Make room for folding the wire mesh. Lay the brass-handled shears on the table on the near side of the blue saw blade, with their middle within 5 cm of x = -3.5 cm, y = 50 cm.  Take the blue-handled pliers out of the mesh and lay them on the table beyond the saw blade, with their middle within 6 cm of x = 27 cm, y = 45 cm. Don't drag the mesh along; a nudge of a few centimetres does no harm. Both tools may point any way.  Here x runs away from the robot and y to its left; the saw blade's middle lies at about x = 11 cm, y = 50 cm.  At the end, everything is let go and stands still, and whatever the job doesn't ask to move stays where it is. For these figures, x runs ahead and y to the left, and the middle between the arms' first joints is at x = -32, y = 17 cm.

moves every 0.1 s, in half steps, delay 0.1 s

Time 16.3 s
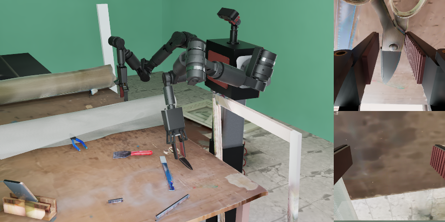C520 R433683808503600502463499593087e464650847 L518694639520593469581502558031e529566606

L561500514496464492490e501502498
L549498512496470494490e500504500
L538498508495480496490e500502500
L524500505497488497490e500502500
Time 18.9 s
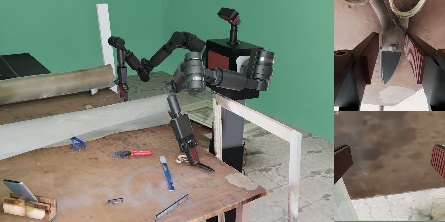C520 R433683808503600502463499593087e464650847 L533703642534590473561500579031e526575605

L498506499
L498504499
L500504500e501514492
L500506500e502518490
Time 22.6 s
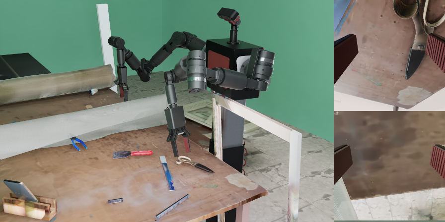C520 R433683808503600502463499593087e464650847 L516693639516593468564515576079e529573602

L369512485492518538500e492488521
L360504492492522540500e491488524
L356496502493526540500e491488524
L359488511494530538500e491486524
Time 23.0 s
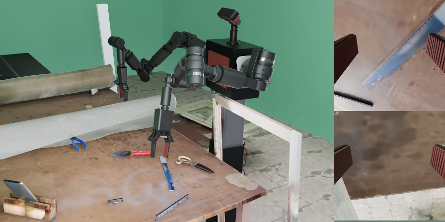C520 R433683808503600502463499593087e464650847 L492695636489592463565534567079e527571606

L363480524495532537500e490486526
L371474537496534535500e492488527
L382470548494538532500e492488527
L400470556494540528500e493488525
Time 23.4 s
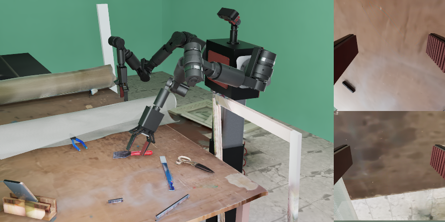C520 R433683808503600502463499593087e464650847 L459691642453582468567557548079e525568611

L416472565495540524500e495486526
L434476569495538519500e495486524
L449480567494538517500e496488522
L463484565495536513500e497490520
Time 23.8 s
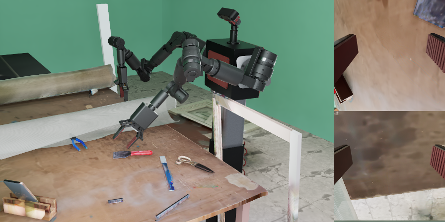C520 R433683808503600502463499593087e464650847 L442685656432571482566570526079e524565616

L476490559495532509500e498490516
L483494551495528507500e496492516
L492498540496522505500e498494512
L496500528496516505500e498496510
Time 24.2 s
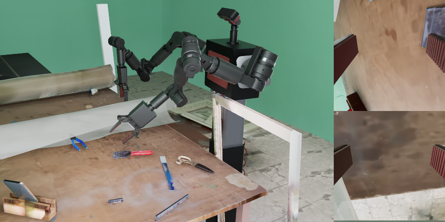C520 R433683808503600502463499593087e464650847 L437683668425566495566575509079e524563620

L498500516499508502500e498498506
L502500507e499498502
hold
hold
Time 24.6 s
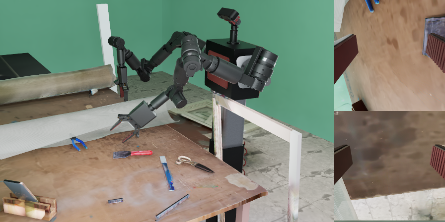C520 R433683808503600502463499593087e464650847 L437683671424565499565576505079e523563621

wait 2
L496500499497502501500e499502504
L482500497494504504500e496504509
L464498493492506510500e493508514
L450496490486510514500e490510520
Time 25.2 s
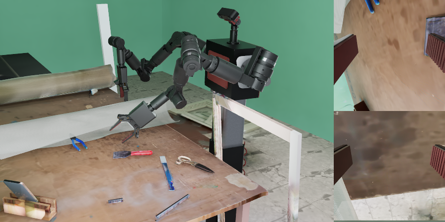C520 R433683808503600502463499593087e464650847 L435683671423564499564577502079e523563622

L438494490481516516500e488512527
L428492492477520521500e487516534
L425492495473524522500e485520539
L427494502468530522500e486522542
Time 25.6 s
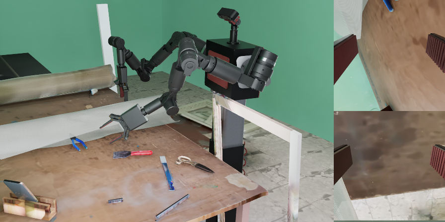C520 R433683808503600502463499593087e464650847 L423681669416554500554583486079e521566627

L426494509466534523500e485526546
L434498516462538522500e486528548
L440502523456542522500e487530551
L450510530452546520500e489532552
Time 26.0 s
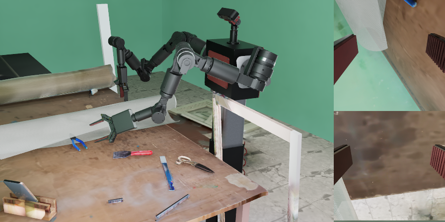C520 R433683808503600502463499593087e464650847 L407679672409539512528582450079e518571637

L461518535451548516500e492534550
L471526536448548513500e494534551
L480532535448548513500e495534547
L489536530449546511500e498536546
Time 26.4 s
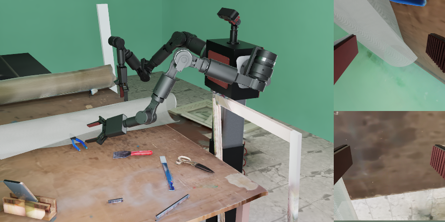C520 R433683808503600502463499593087e464650847 L399683679412536530497560420079e516578647

L496540522448544508500e499532542
L497540518450540507500e501530539
L500538511454536504500e502528535
L502536505458532504500e503524531
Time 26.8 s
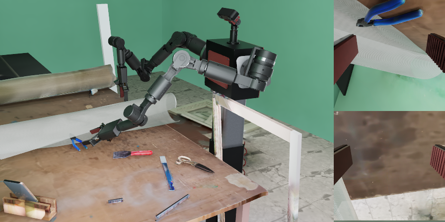C520 R433683808503600502463499593087e464650847 L398690683420543541470531410079e516584655

L499528502463528503500e503522527
L500524500470522501500e503518520
L501516498478516502500e501514513
L501510498487510501500e501510509
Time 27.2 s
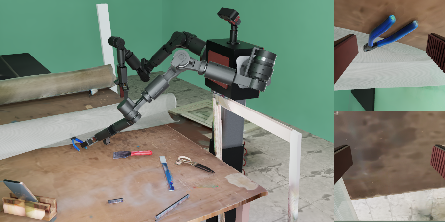C520 R433683808503600502463499593087e464650847 L398697683428554543451504413079e516588661

L500504500496504500500e500504504
hold
hold
hold
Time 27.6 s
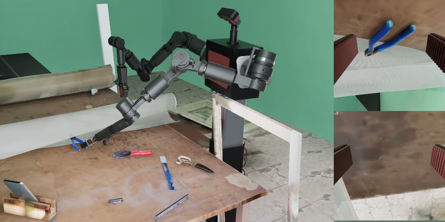C520 R433683808503600502463499593087e464650847 L398698683429556543448500415079e516590662

hold
L490504505
L479508509
L477512511
L479514511
L479516511497504501500
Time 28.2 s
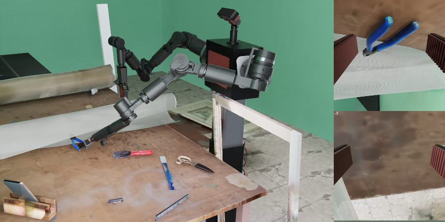C520 R433683808503600502463499593087e464650847 L394700685429555543448501414079e516594661

L479516511
L479514511
L484512509
L490512509
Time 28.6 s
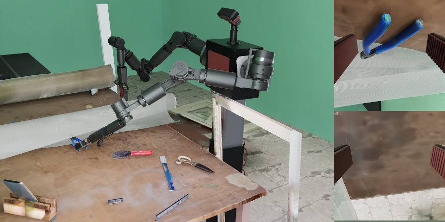C520 R433683808503600502463499593087e464650847 L390702687429556544447500415079e517601660

L491514512
L493514512
L494514511
L501508509500502500500
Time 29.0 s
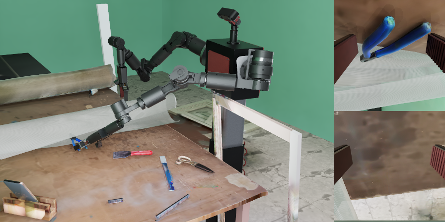C520 R433683808503600502463499593087e464650847 L388705690430556544447500415079e517607660

L510504508500506500500
L512500509
L509500505500504500500
L509500505
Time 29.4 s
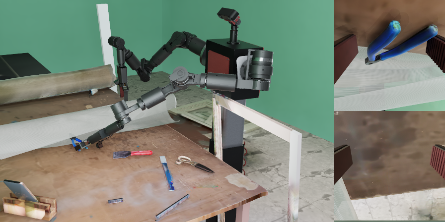C520 R433683808503600502463499593087e464650847 L389706691431556546444499417079e518608660

L509500505500504500500
L507500505
L505500504
L507500505500502500500
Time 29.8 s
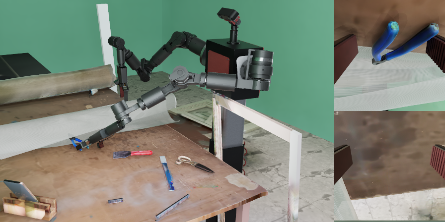C520 R433683808503600502463499593087e464650847 L391706692432556547443499418079e518607660

L505500504
L503500503500502500500
L505500504
L505500504500504500500
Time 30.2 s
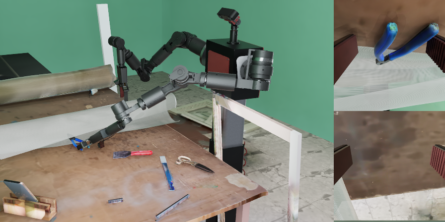C520 R433683808503600502463499593087e464650847 L392706693432556548441499419079e517607660

L505500504e497498490
L504500501
L504500501
L504500501500502500500
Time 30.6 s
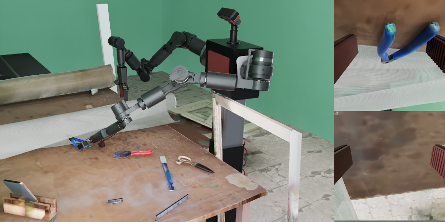C520 R433683808503600502463499593087e464650847 L393705694433556550440499420079e517606659

L503500503
L503500503
L506500502500502500500
L504500501
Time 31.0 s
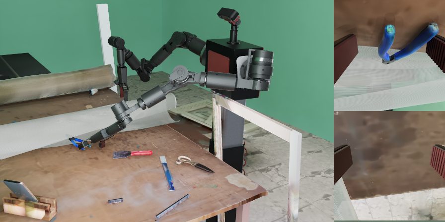C520 R433683808503600502463499593087e464650847 L393705694434556550439499421079e517606659

hold
hold
hold
hold
L500500500500500500460
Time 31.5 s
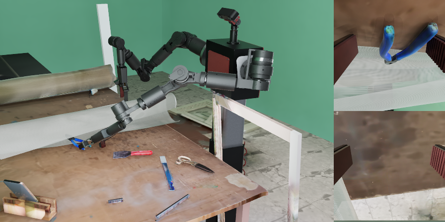C520 R433683808503600502463499593087e464650847 L394705694434556550439499421079e517605659

L500500500500500500460
L500500500500502500460
L501498503501500498460e500498500
L504498500500500500460
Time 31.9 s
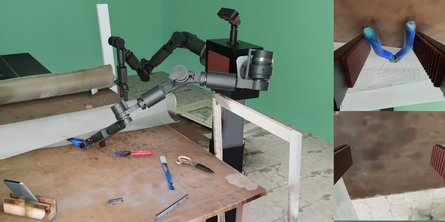C520 R433683808503600502463499593087e464650847 L394705694434556551439500421052e517605659

L503498499500500500460
hold
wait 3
L509498493
L518494485
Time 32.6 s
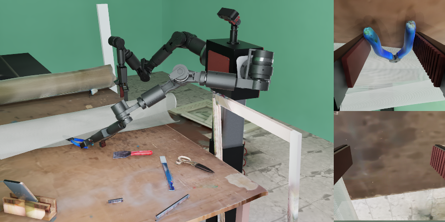C520 R433683808503600502463499593087e464650847 L394705694434556551439499421052e517604659

L519490484
L520490482
L519488484
L521490484
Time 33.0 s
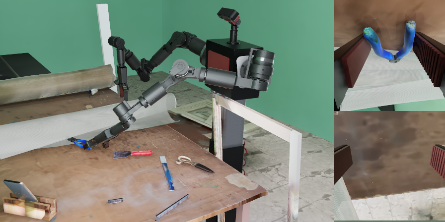C520 R433683808503600502463499593087e464650847 L399704691435557551438499421052e516598658

L522490482
L520488482
L513492488
L512492490
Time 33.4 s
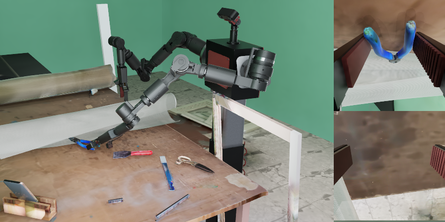C520 R433683808503600502463499593087e464650847 L404703686435557550438499421052e516592657

L518494487
L520494482
L520494482
L520496482
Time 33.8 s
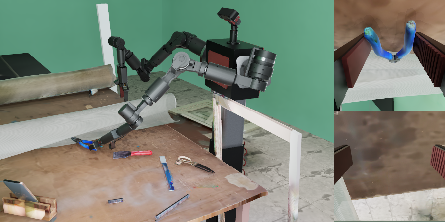C520 R433683808503600502463499593087e464650847 L408702684435557551438499421052e516589657

L520496482
L520494482
L521494484
L522494482
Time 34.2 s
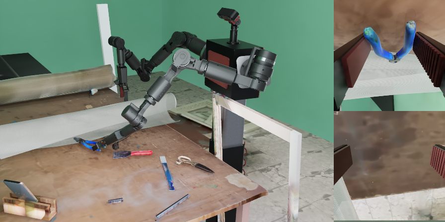C520 R433683808503600502463499593087e464650847 L413702681435557551438500421052e515585655

L520494482
L520494482
L520494482
L520496482
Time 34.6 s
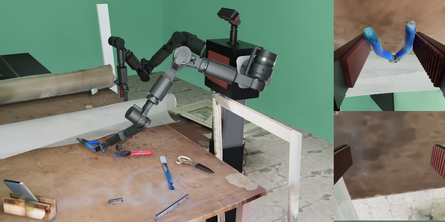C520 R433683808503600502463499593087e464650847 L418701677435557551438500421052e515582653

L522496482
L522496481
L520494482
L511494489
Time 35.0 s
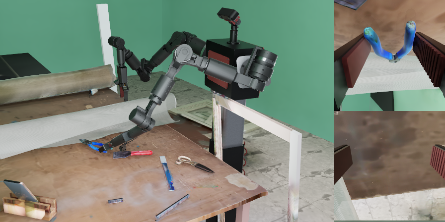C520 R433683808503600502463499593087e464650847 L422700674435556551438500421048e515580651

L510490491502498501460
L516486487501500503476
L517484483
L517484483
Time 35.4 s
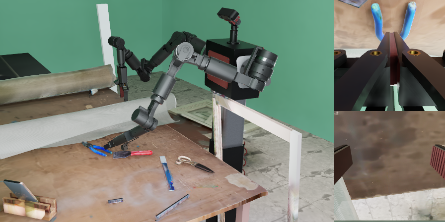C520 R433683808503600502463499593087e464650847 L425697672434555552438500422000e516577650

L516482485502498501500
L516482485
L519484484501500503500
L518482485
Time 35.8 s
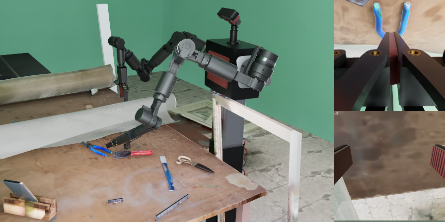C520 R433683808503600502463499593087e464650847 L428694669433554552439500421000e516574648

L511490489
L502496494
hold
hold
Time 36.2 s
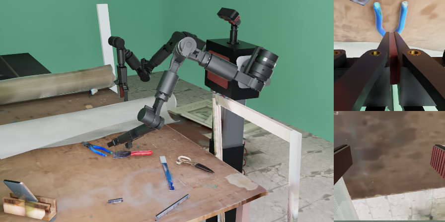C520 R433683808503600502463499593087e464650847 L430692667433553552439500421000e516572647

hold
L493504506499500497540
L485508511498502495540
L481512516496502494540
L480512518495500496540
L480512518495500496540
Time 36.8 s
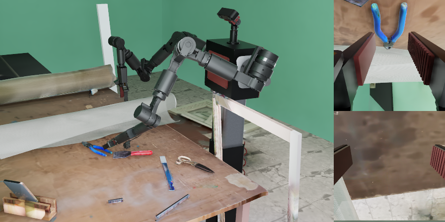C520 R433683808503600502463499593087e464650847 L427694668435556551439500421045e516573649

L488506510497502497530
L487506512495502496514
L482510515494500493500
L480512518494500493500
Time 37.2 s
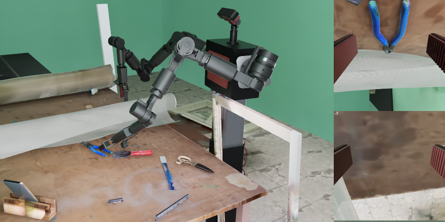C520 R433683808503600502463499593087e464650847 L424696671437560549439500421079e517573653

L484510515495502496500
L484508513497502497500
L485508511497500497500
L487508512495500496500
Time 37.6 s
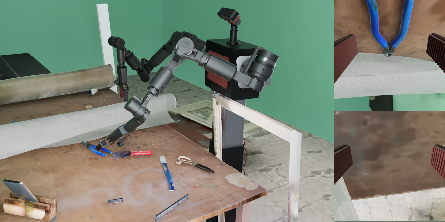C520 R433683808503600502463499593087e464650847 L420698674439564547439500421079e517575656

L487508512
L488506510497502497500
L493506506
L497506503
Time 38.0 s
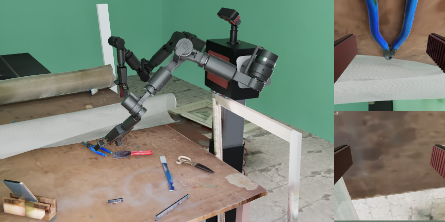C520 R433683808503600502463499593087e464650847 L418699676441566546438500421079e517577659

L497510503
L497512503
L497510503
L495508502
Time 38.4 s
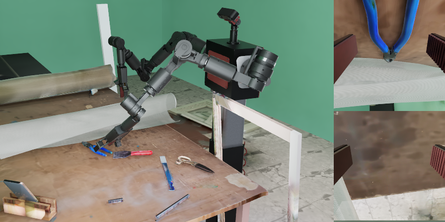C520 R433683808503600502463499593087e464650847 L417701676442567546438500422079e517578659

L495508502
L497508503
L497506503
L497506501
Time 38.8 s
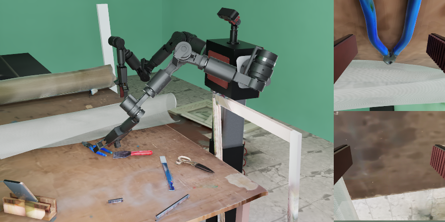C520 R433683808503600502463499593087e464650847 L417702677442567546438500422079e517580659

L499506502
L499504502
L497504501
L497504501
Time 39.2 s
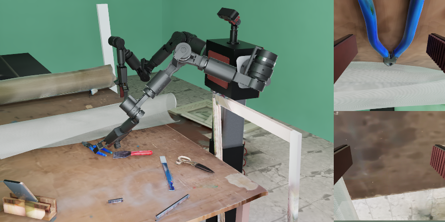C520 R433683808503600502463499593087e464650847 L416703677442567546438500422079e516581659

L497506501
L497504501
L499504502
L499504504
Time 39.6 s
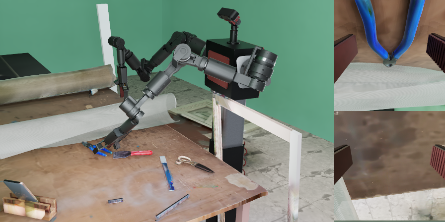C520 R433683808503600502463499593087e464650847 L416704678442567546438500422079e516582659

L497504501
L497504501
L497506501
hold
